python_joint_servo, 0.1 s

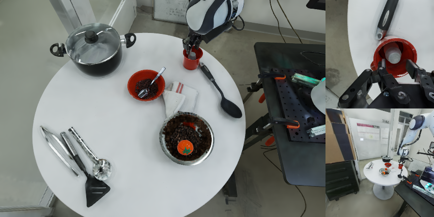R joints -10 40 -18 -123 32 160 -6, 467 -281 97, 2 -1 -100, 72 69 0, 42. Camera 573 337 718, 2 -45 -89, -100 -5 0
arm.servo_j([-0.167, 0.691, -0.309, -2.155, 0.554, 2.792, -0.111])
arm.gripper.move(0.042)

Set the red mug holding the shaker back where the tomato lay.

arm.servo_j([-0.095, 0.588, -0.383, -2.202, 0.491, 2.712, -0.083])
